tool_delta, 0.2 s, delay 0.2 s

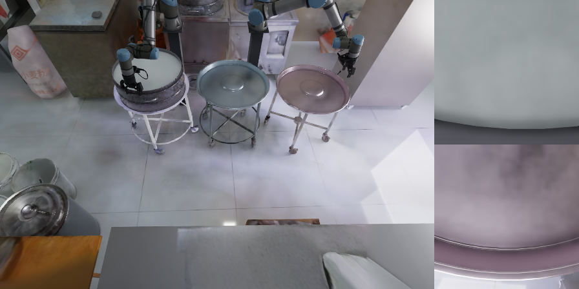R 1055 1267 1594, 14 99 1, -13 0 99, 87. L -569 1207 1271, -1 100 -9, 98 0 -18, 88. Camera 1188, 1 82 57, 100 -1 0

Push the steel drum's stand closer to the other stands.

R500500500500500500501 L478501460500500500500
